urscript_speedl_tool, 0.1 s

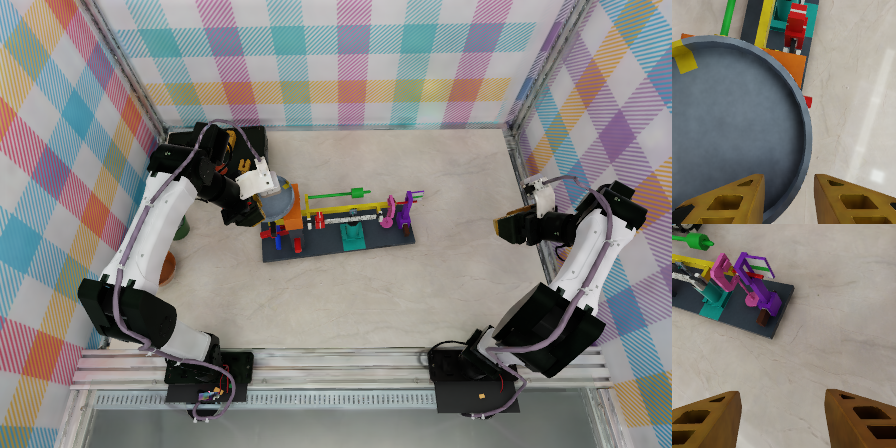R 353 719 422, -54 64 54, 82 26 51, 43. L -177 715 446, 45 88 16, 33 0 -94, 24. Camera 960, -1 87 50, 100 1 0

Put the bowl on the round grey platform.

speedl(in_tool([0.000, 0.000, 0.000, 0.00, 0.00, 0.00]), a=5) # right
rq_move(136) # right
speedl(in_tool([-0.061, -0.005, -0.035, 0.21, -0.04, -0.06]), a=5) # left
rq_move(187) # left
